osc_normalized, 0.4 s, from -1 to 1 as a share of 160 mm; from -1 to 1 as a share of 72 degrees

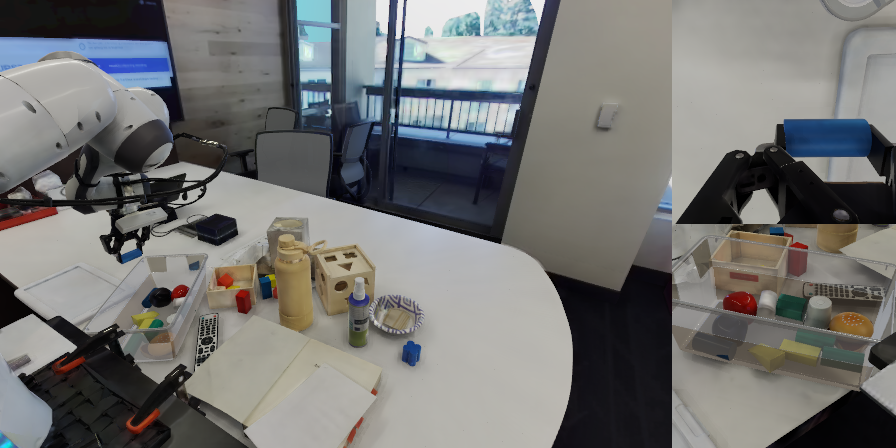R 475 496 96, -4 17 -99, -100 4 5, 62. Camera -10 -539 653, 78 45 -44, 49 -87 -1

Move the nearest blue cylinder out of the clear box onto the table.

[0.005, 0.010, -0.238, 0.000, -0.008, -0.004, 0.52]
